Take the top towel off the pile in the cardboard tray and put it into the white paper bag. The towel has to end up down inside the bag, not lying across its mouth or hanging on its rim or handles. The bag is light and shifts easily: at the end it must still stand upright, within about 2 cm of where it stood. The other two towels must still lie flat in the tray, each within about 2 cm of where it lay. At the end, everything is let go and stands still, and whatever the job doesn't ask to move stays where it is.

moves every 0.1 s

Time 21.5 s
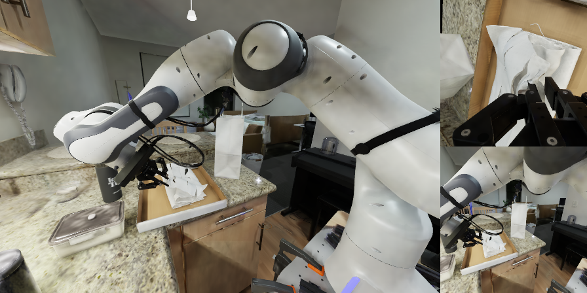C518 R451581379558571539450569448017e522488338

R507497497
R505496498
R504497499
R502500499
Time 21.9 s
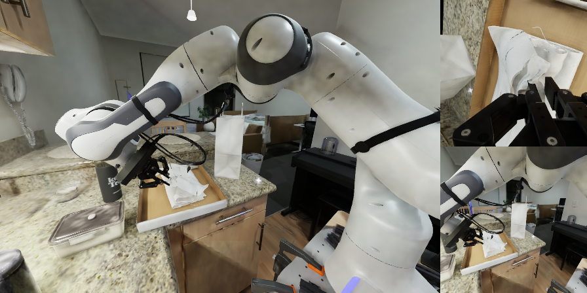C518 R452579379557572539450568447017e523486339

R501502499
R500504499
R499503499
R498502500
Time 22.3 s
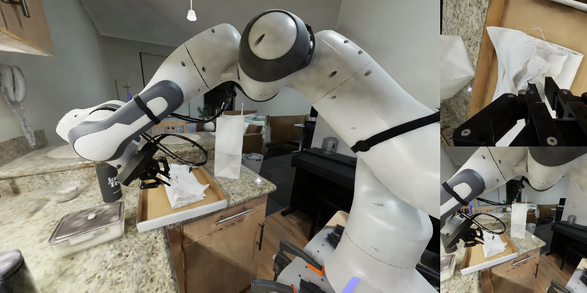C518 R453580379557572539450568446017e524484339

R498501501
R498500501
R498500501
R498500501
R498500501
R498500501
R498500501
R498501501
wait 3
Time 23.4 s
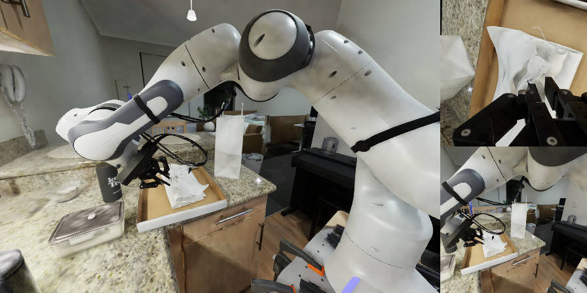C518 R453580379557573539449568447017e524485339

hold
hold
hold
hold
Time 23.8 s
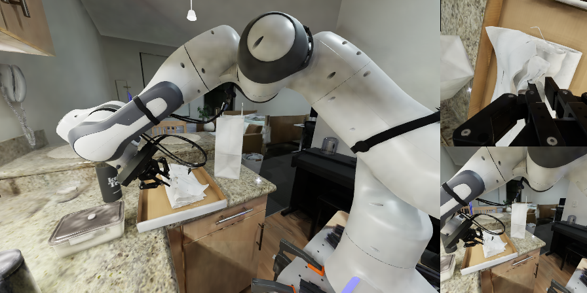C518 R452580379557573539449568447017e524485339

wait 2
R501498499
R506484501496497499490
R511469503491495498490
R520448505484491498490
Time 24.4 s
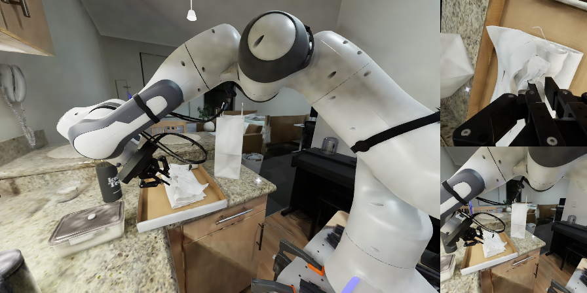C518 R453578379557573537451566443017e525484339

R527431507479489498490
R532421507476488498490
R537418505476487498490
R535427502477484496490
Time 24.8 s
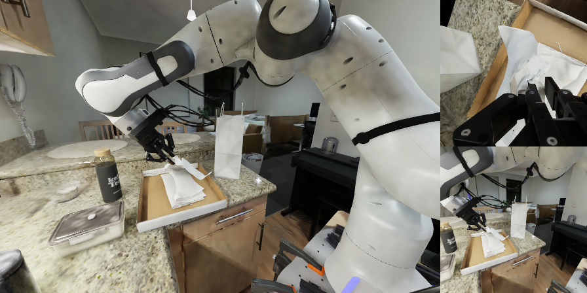C518 R458556383555580526459552425017e533474341

R533436499479482494490
R528447496481480492490
R524454495482480491490
R520456496483479491490
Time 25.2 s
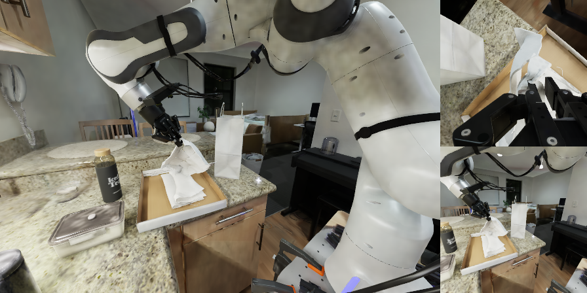C518 R465539384556580521478539411017e539468340

R518456498483479491490
R517455499483479492490
R516453501483479492490
R516452503483479492490
